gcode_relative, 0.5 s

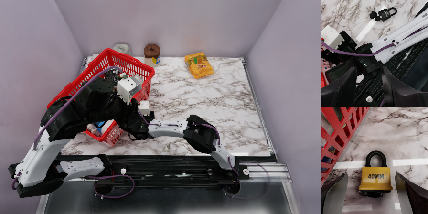R 276 122 43, 84 -2 -54, -1 -100 2, 70. L 136 118 381, 47 -68 -57, -75 -65 16, 37. Camera -147 38 932, 49 -1 -87, 0 -100 1

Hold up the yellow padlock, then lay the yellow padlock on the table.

T1 G91 G1 X4.4 Y-0.4 Z-12.4 A0.0 B0.0 C0.0 S69.5
T2 G91 G1 X0.0 Y0.0 Z0.0 A0.0 B0.0 C0.0 S36.6
